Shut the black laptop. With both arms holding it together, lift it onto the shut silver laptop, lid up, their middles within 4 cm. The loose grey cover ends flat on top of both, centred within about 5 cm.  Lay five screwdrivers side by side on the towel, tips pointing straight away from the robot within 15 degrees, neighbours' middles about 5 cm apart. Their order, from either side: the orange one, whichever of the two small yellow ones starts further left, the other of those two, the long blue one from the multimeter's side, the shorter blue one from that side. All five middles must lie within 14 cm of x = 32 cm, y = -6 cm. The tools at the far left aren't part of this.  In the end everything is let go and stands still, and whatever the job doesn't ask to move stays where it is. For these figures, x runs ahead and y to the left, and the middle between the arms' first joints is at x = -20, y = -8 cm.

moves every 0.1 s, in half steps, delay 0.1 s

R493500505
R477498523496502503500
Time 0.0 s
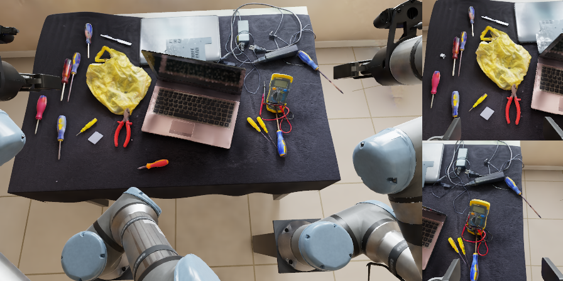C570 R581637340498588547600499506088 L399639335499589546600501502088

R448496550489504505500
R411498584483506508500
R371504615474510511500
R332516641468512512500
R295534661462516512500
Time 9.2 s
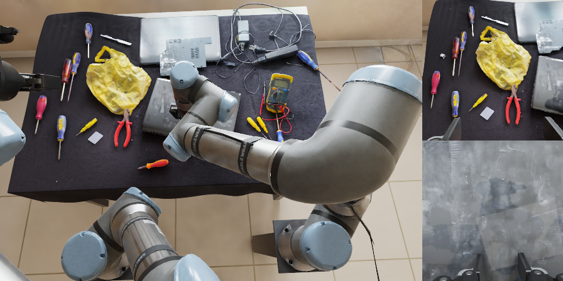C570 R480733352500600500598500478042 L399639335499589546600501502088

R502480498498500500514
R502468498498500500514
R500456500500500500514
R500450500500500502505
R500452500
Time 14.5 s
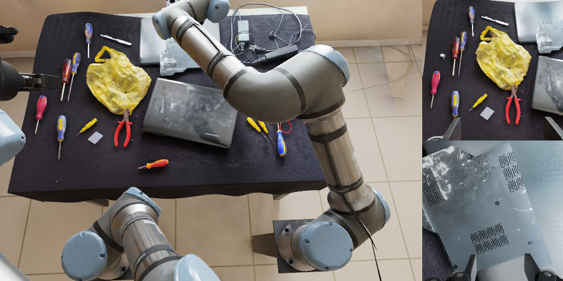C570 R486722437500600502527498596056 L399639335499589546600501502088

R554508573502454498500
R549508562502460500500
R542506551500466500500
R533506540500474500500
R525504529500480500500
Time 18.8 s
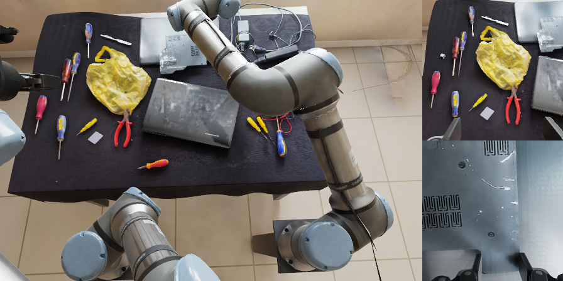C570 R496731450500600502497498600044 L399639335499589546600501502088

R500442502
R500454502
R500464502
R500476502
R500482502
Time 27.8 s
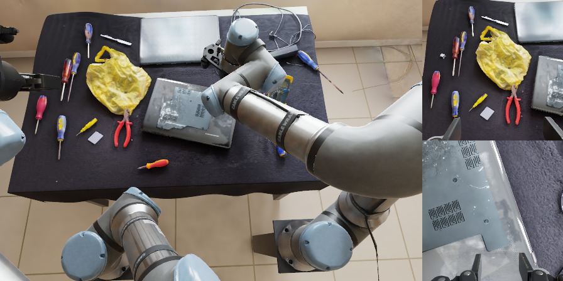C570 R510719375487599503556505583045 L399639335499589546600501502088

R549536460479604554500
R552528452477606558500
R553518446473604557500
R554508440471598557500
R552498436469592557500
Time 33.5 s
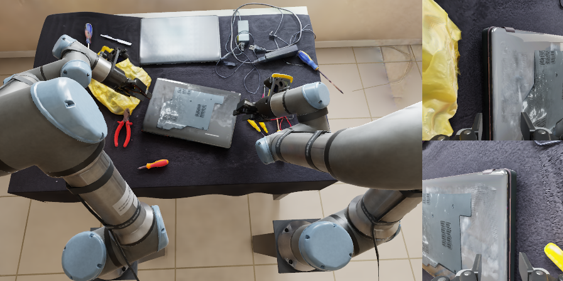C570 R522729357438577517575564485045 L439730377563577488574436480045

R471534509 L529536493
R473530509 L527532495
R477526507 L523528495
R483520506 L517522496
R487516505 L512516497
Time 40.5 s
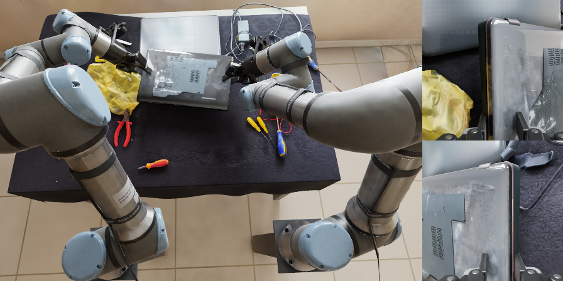C570 R513723392438577513577563492032 L438723402564576494575436486035

R490494547 L495494540
R490494547502496502500 L495494542502496500490
R490494547 L495496542
R490494549502494502500 L495496542502496498490
R490494551 L495496542
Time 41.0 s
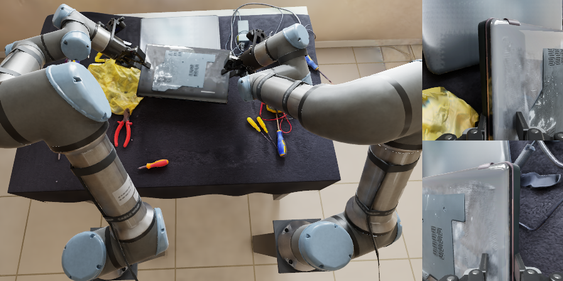C570 R512723399437577511577564494032 L437723407564577496576436488035

R490494551 L495496542500496498490
R490494551502494500500 L495494542500496498490
R490494549 L495494540
R490494547 L495494540500496500490
R490494547502496502500 L495494540502496500490
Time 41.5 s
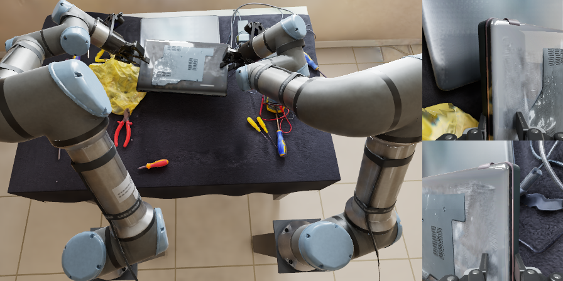C570 R511723407437577510577564496032 L435724414564576497576436489035

R490494547502496502500 L495494540
R490494549 L495494542502496500490
R490494549502494502500 L495494542
R490494551 L495496542502496500490
R490494549 L495496540
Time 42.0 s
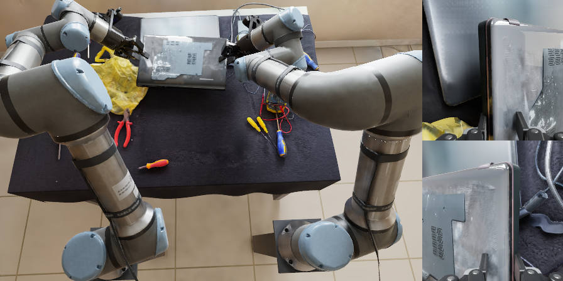C570 R510723415437577509577564497032 L434723419564577499576436491035

R490494549502494500500 L495496540502496498490
R490494549 L497496540502496498490
R490494549 L497494540
R490494549502496502500 L497494542500496500490
R490494549 L497494542
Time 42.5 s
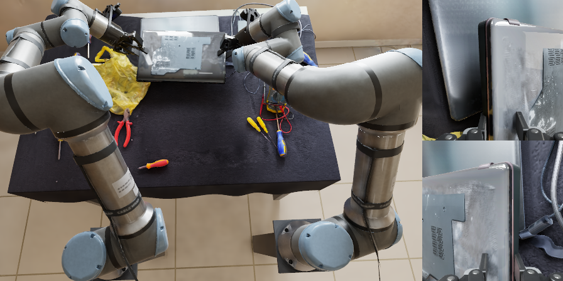C570 R509723421437577508577564499032 L433724424564577501576436492035

R490494549500496502500 L497494542500496500490
R490494547 L495494540
R490494547502494502500 L495494540502496498490
R490492549 L495494540
R490492549502494500500 L495494540502496498490
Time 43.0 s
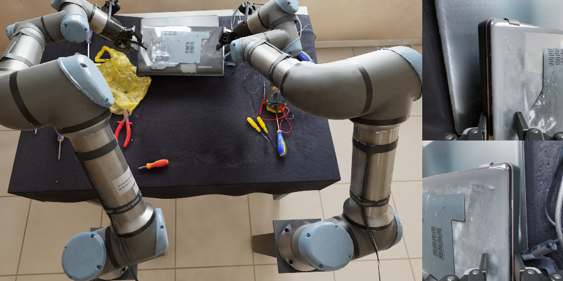C570 R508723428436577507577564500032 L432724430564577502577436493035

R490492549 L495494542
R488492549 L495492542502496500490
R490492549502496502500 L495492542
R490494547 L497492540502496500490
R490496547502494502500 L497496540
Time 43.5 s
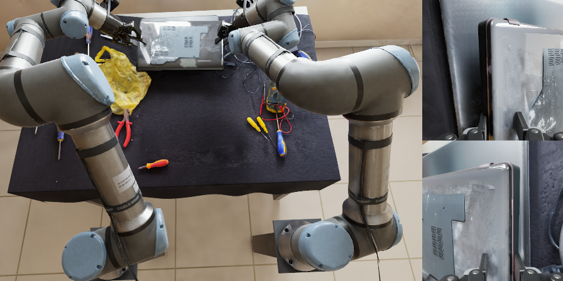C570 R507723435437577506577563502032 L431723436564576503577436495035

R490498547 L497498540502496500490
R490500549 L497502540
R490502549 L497502540500496500490
R488504549502496502500 L495504540
R488504549502496502500 L495504540500496498490
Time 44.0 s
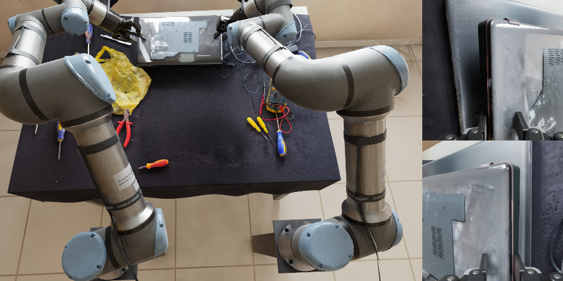C570 R506723443436577505577564504032 L430724441564577505577436496035

R489502543 L498504536
R491504543502494500500 L498506536502496498490
R491508541 L498508536
R491510543 L498512536
R489514543 L497514538502496500490
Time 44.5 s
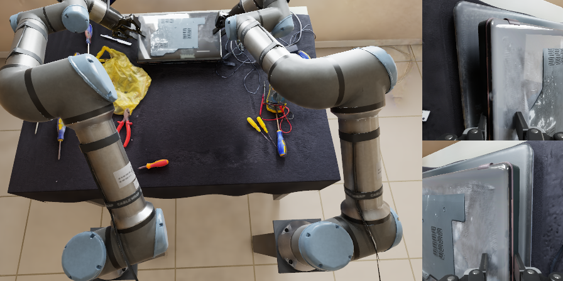C570 R505725449436577504577564506032 L429726446564576506577436498035

R489516543502496502500 L497514538
R491514543 L498514536
R492512531 L501512528
R493508521 L502508520
R495506511 L503506512
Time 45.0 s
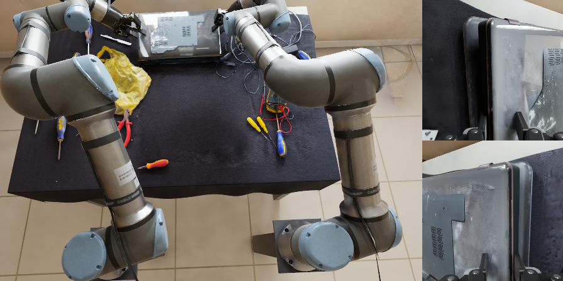C570 R504728455436577503577564507032 L428729451564577507577436499035

R495502505 L503504508
R496500503500498502514 L503500504502500500514
R496496502500498502514 L503498504502500500511
R496494502500498502514 L503496504502500500511
R496494502502498500514 L504496502502500500511
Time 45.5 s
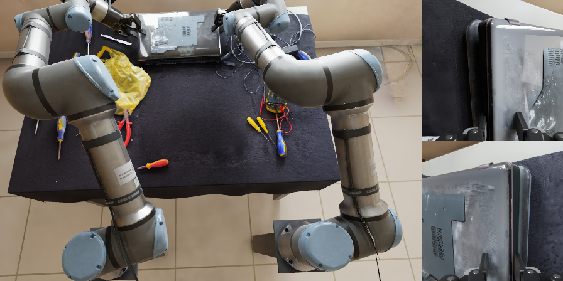C570 R503729456436576502576564507040 L428730452564577508577436499042

R500498502502500500505 L502496502
R500500500 L498496500
R508490499 L490486499
R516482498 L484476498
R518478498 L482476498
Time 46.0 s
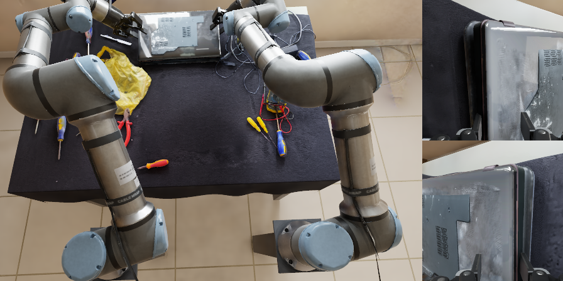C570 R503729456435576503576564508045 L428730452564577508577436498045

R522470499 L480468498
R522464499 L478462499
R520460498 L478458499
R520454498 L478454499
R518456500 L480456500
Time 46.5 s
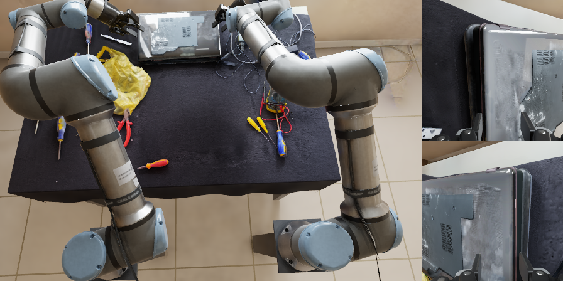C570 R506725456436576503576564508045 L425725452564576508577436498045

R516452500 L484454498
R512450501 L486452498
R510448501 L490450499
R508446501 L490448501
R506456501 L492458501
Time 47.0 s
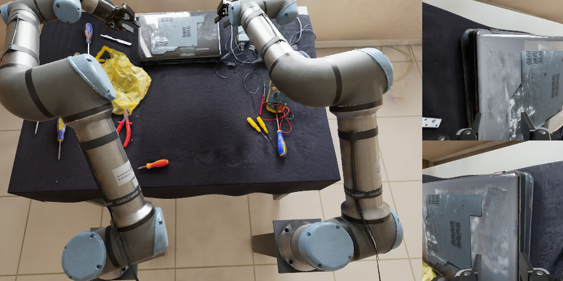C570 R508718456436576503576564508045 L424719452564576508577436498045

R506468501 L494470501
R504478500 L494480499
R504486500 L496488500
R502492500 L496494500
hold
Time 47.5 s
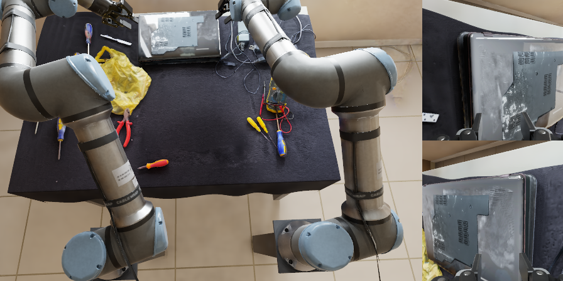C570 R508713456436576503576564508045 L423714452564577508577436498045

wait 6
R500504500
R500504500
hold
hold
hold
